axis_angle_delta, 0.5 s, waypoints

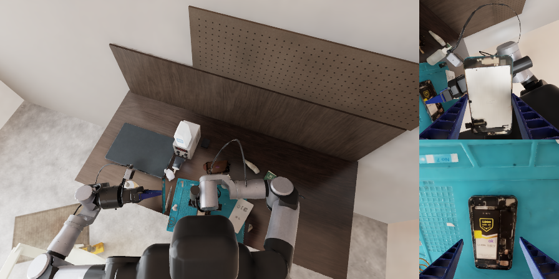R 259 -22 30, 3 7 -100, -17 -98 -8, 83. L 290 149 241, 12 -99 4, -34 0 94, 65. Camera 67 -30 1216, 42 -2 -91, -3 -100 1

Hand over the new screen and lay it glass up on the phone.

right position: 0.4 2.8 9.4; rotation: 0.93 -0.25 0.27 35.4; gripper: 8.4
left rotation: -0.72 -0.67 -0.21 0.1; gripper: 5.9
